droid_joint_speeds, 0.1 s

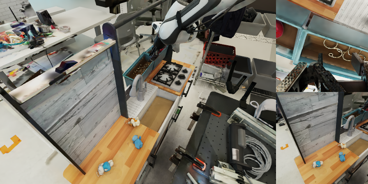R joints -36 52 18 -90 -4 162 -54, 740 -258 324, 41 4 -91, -45 88 -16, 55. Camera 346 403 800, 42 -56 -71, -80 -60 0

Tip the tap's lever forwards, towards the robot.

[-0.12, -0.16, 0.05, -0.50, -0.32, 0.47, -0.39, 0.39]
